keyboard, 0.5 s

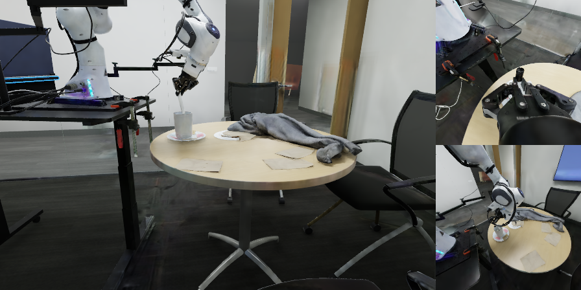R -180 113 1199, -48 72 50, 75 4 66, 18. Camera 332, 0 29 96, 100 0 0

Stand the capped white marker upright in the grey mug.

> a2 f44 w1 x18
